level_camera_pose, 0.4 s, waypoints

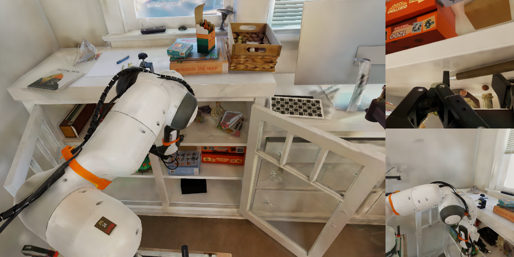R -136 835 938, 43 62 65, -83 0 56, 57. Camera 853, -4 64 76, 100 7 0
R466709485543562565417500556057

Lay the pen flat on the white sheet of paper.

R466710486543562566416500555057
